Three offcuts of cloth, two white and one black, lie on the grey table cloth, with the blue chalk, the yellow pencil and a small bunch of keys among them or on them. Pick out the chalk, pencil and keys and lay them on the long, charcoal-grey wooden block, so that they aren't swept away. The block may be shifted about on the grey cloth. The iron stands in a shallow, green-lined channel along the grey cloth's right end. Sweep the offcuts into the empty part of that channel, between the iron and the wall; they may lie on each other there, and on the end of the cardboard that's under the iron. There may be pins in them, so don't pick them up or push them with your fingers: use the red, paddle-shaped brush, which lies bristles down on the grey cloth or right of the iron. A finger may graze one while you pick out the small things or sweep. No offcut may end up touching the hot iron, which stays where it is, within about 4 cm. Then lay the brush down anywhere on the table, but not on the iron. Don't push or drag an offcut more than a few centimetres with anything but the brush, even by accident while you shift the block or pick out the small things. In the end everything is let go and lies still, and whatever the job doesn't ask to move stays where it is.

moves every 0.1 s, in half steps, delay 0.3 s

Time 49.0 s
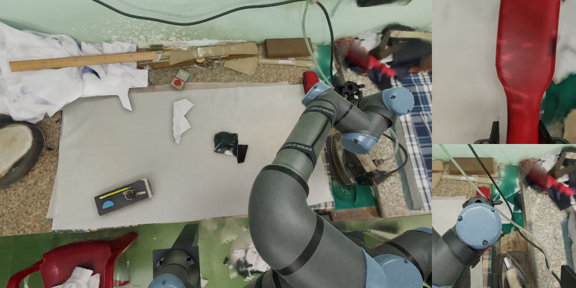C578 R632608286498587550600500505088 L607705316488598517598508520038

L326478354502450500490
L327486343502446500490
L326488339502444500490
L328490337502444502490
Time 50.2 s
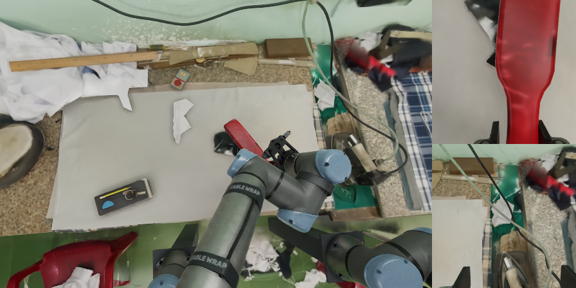C578 R632608286498587550600500505088 L546696266479597509570508571038

L451538452500486500490
L474530474500492500490
L487518487
L493508495
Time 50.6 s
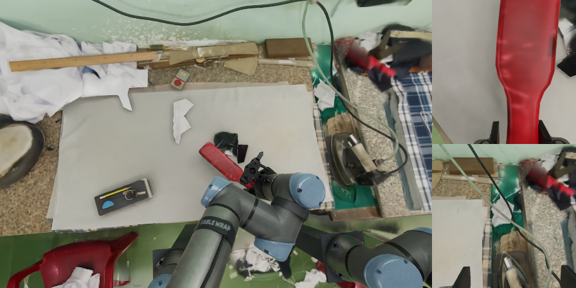C578 R632608286498587550600500505088 L532698252478597505557508582038

L498504498
hold
hold
hold
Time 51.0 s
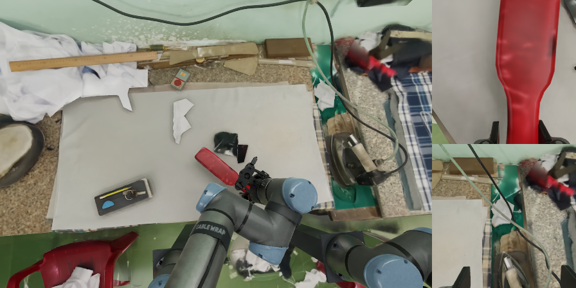C578 R632608286498587550600500505088 L529701250478597505555508583038

L500518500498500498490
L500538500495502494490
L500548502495502494490
L502552504497502494490
L516540519
L531528535
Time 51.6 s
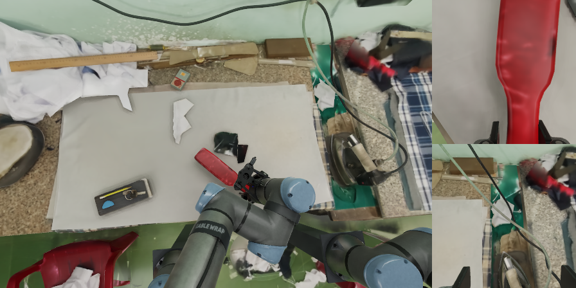C578 R632608286498587550600500505088 L529703250479598504555508583038

L545516552
L558506567500504500490
L572502586500510500490
L586500602500516500490
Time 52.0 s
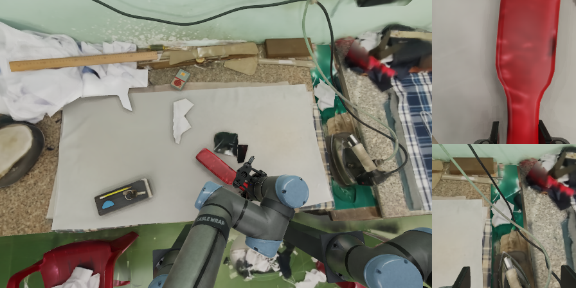C578 R632608286498587550600500505088 L531708251481598503555508583038

L597500615500522500490
L608500623500524500490
L614500626500526500490
L620500625500526502490
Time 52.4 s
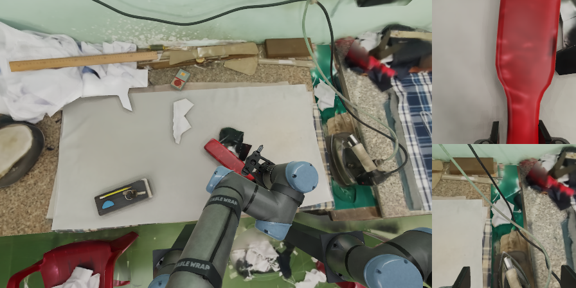C578 R632608286498587550600500505088 L539709261481598504558508581038

L624500623500528502490
L628500621500528502490
L631500616500530500490
L635500614500530500490
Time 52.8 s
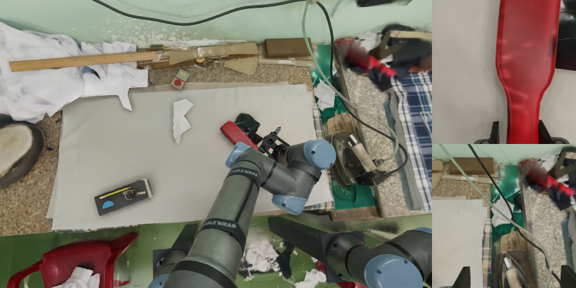C578 R632608286498587550600500505088 L552709276481598506566508575038

L639500610500532500490
L640500605500534500490
L644500601500538500490
L648500597500542500490
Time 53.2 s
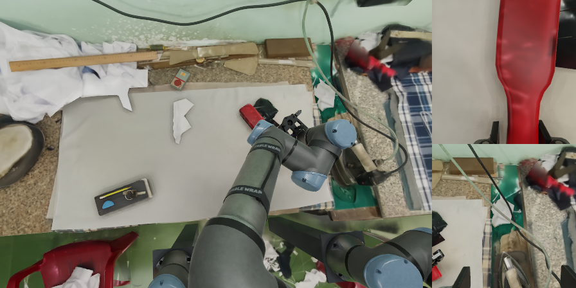C578 R632608286498587550600500505088 L568709291482598508574508567038

L651500592500546500490
L655500588500550502490
L654500578500552502490
L653498572500556502490
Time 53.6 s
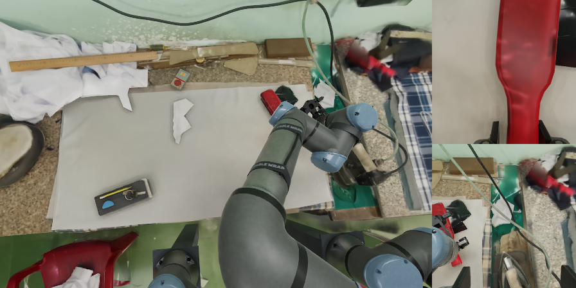C578 R632608286498587550600500505088 L585709303484598511583508555038

L634498558500550500490
L615498546500546500490
L581500529500532500490
L552500515500520500490
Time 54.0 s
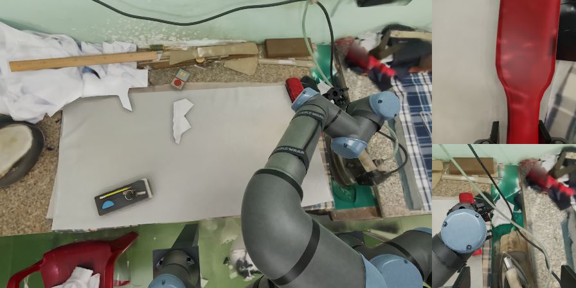C578 R632608286498587550600500505088 L603709313486598514593508536038

L529500507500512500490
L514500503500506500490
L508500499
L506500499
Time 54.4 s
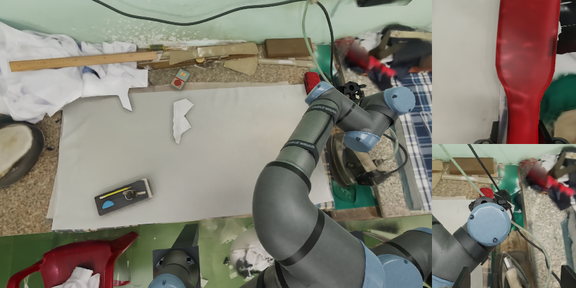C578 R632608286498587550600500505088 L614709318488598516597508522038

hold
hold
hold
hold
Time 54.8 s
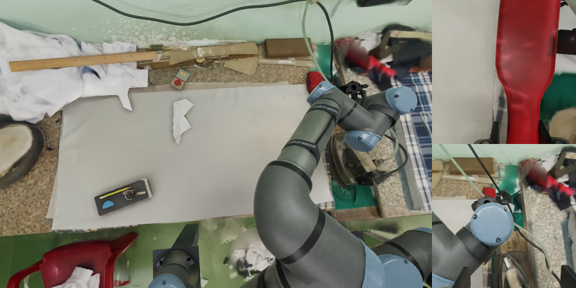C578 R632608286498587550600500505088 L615709318489598516598508520038

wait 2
L478488496
L459476494
L421454489
L390432486
L349432480
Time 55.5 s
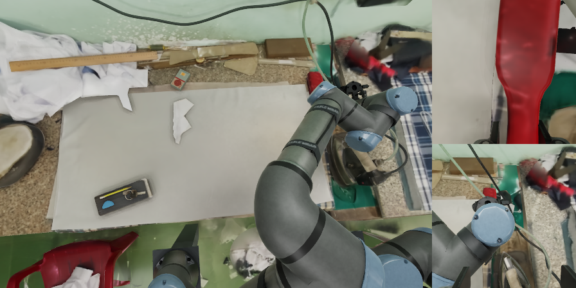C578 R632608286498587550600500505088 L615709318488598516598508520038

L321436473
L298452467500502500490
L284468462
L275478459500504500490
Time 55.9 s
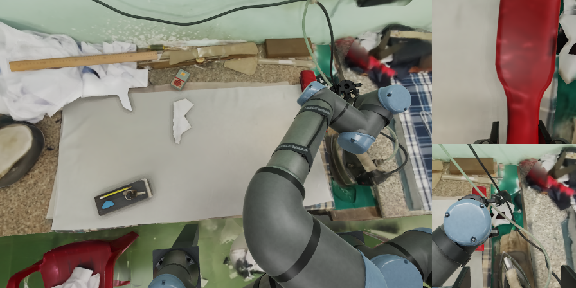C578 R632608286498587550600500505088 L603703316488598516598508520038

L273486457
L271490457502504500490
L271492455
L271492455502504500490
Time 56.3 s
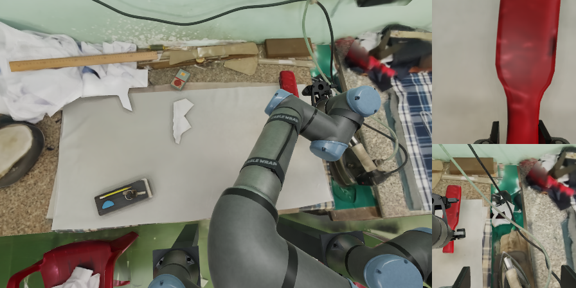C578 R632608286498587550600500505088 L578699312488598516598509519038

L271492455
L273492455502504500490
L273492455
L273494455502504500490
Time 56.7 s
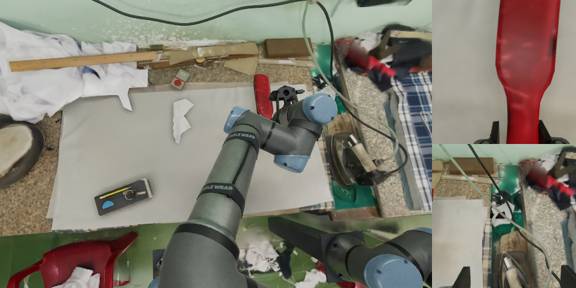C578 R632608286498587550600500505088 L550698307489598516598508517038

L273494455
L273494455502506500490
L273494455
L273494455
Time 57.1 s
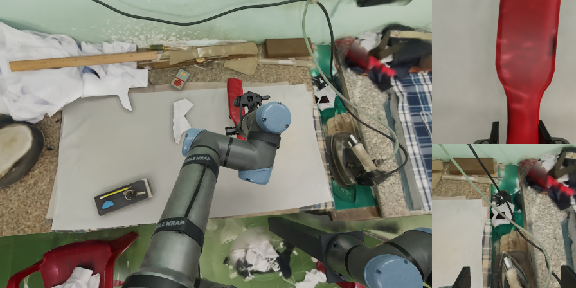C578 R632608286498587550600500505088 L522697302489598517598508516038

L273494455
L273494455502504500490
L273494455
L289498457502504500490
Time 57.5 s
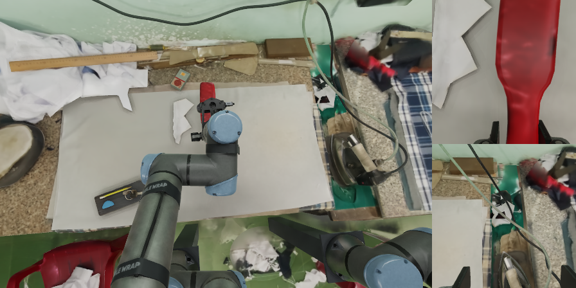C578 R632608286498587550600500505088 L495696297490598517599508514038

L304504462
L353522470
L395540478
L436536486
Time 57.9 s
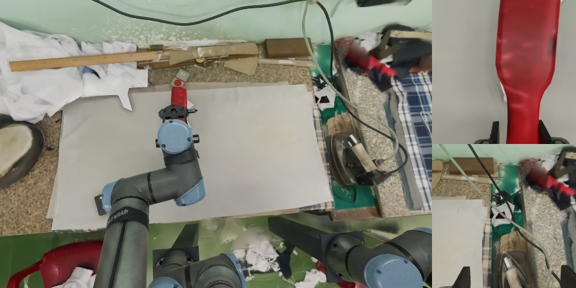C578 R632608286498587550600500505088 L468696292490598518599508512038

L465528491
L482518496
L492508499
L496504500
